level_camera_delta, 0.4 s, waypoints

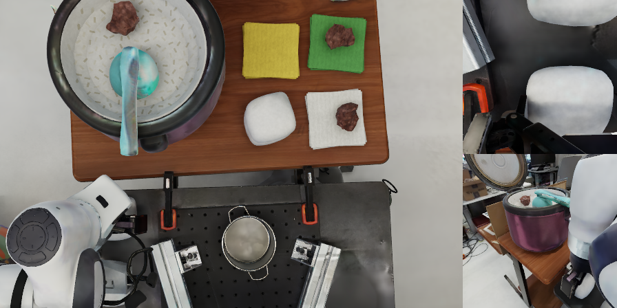R -197 1001 -56, 8 100 0, -100 8 1, 87. Camera 1003, 2 100 7, 100 -2 0

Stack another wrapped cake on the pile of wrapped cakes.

R499507506500500500483
